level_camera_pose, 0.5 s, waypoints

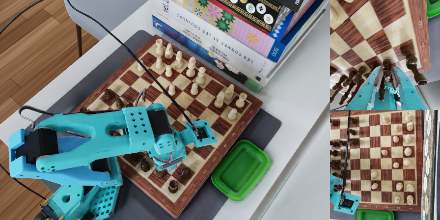R 3 493 146, 6 100 5, 40 2 -92, 11. Camera 548, -1 89 45, 100 1 0
R501623287506600505540502408011

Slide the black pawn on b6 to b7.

R502624287509599505539501408004
